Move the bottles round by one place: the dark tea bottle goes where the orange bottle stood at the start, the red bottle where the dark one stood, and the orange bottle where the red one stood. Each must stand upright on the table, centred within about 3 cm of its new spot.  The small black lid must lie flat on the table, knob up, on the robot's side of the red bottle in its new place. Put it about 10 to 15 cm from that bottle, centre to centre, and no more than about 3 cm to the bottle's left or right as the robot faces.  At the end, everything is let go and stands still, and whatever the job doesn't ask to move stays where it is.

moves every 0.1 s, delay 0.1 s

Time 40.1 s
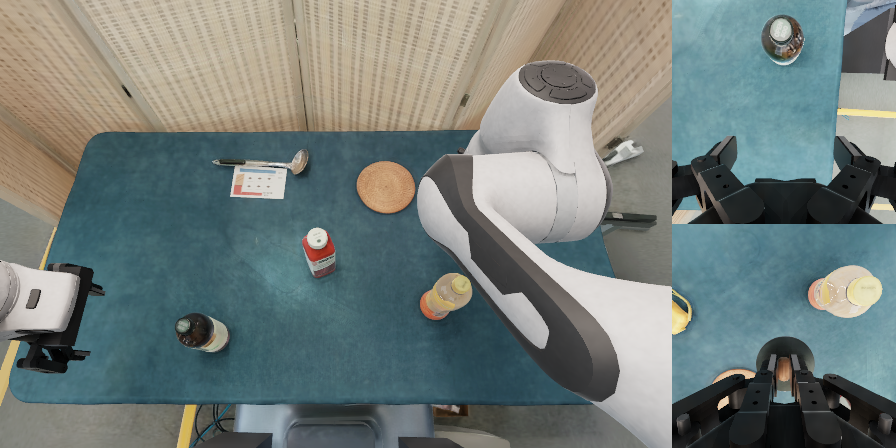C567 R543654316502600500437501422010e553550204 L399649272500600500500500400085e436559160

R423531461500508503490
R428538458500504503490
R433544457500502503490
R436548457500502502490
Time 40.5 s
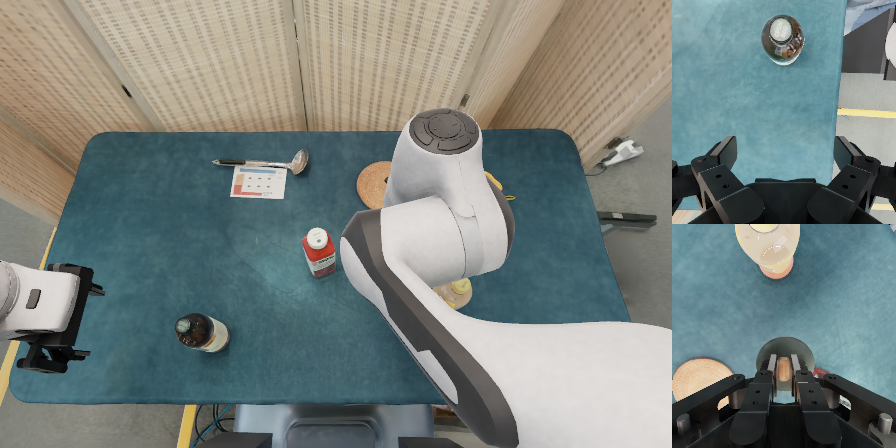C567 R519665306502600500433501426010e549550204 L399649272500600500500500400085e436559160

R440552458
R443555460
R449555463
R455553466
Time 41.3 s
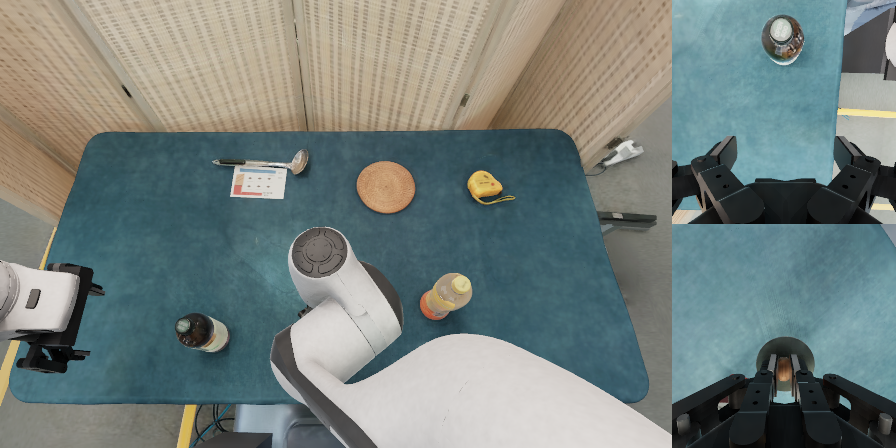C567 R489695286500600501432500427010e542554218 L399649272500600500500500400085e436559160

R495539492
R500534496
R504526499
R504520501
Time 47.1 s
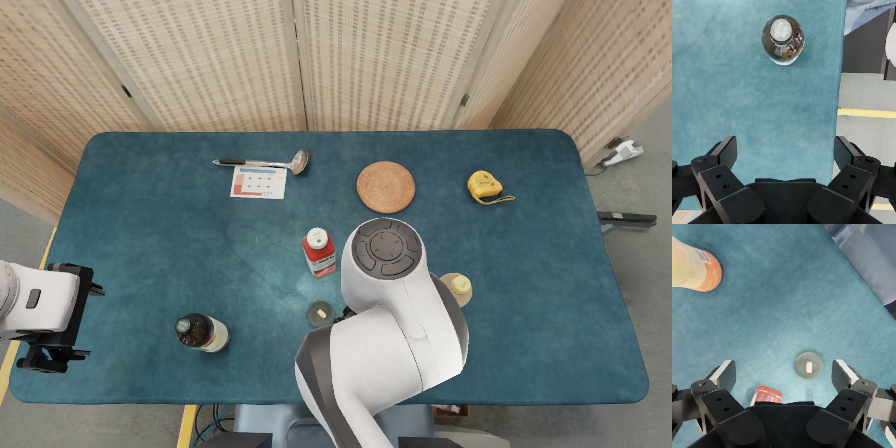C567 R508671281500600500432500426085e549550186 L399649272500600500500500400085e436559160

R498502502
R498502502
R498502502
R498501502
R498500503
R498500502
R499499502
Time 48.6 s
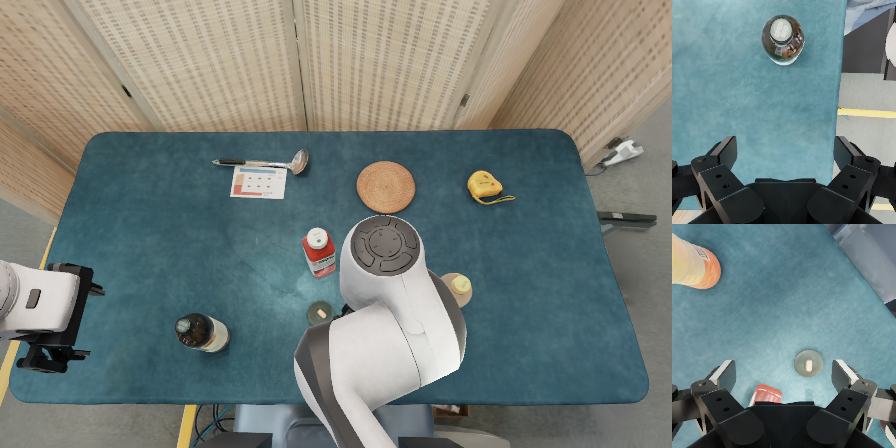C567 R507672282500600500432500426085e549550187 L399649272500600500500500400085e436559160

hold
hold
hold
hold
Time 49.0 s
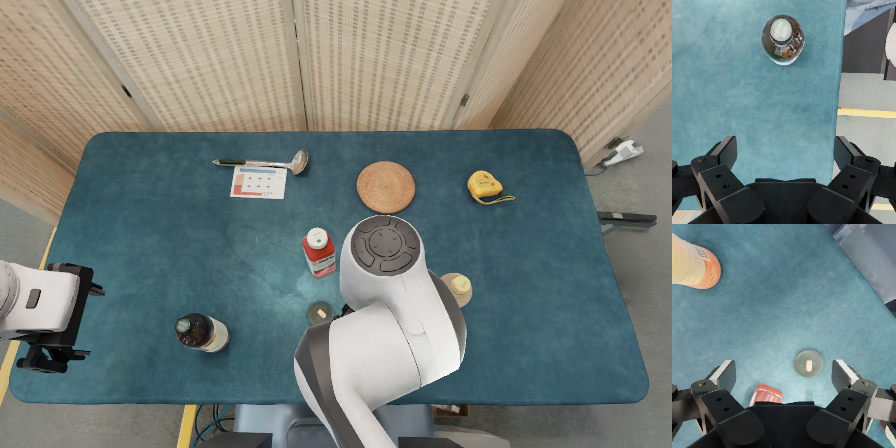C567 R507672282500600500432500426085e549550187 L399649272500600500500500400085e436559160

hold
hold
hold
hold
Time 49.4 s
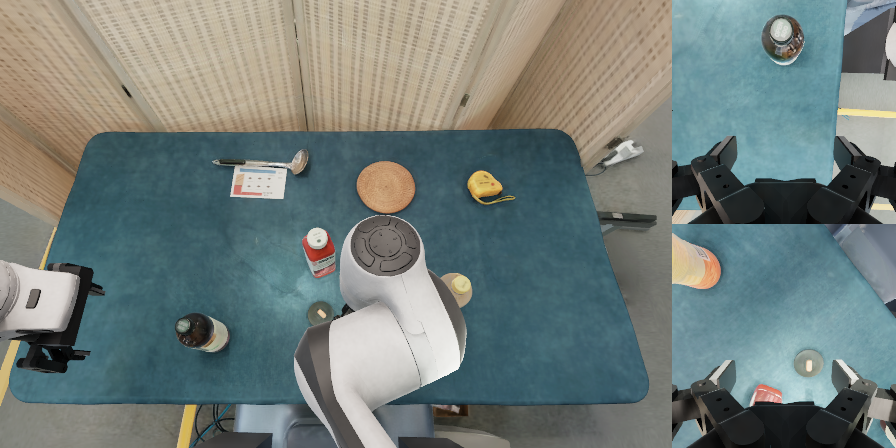C567 R507672282500600500432500426085e549550187 L399649272500600500500500400085e436559160

done
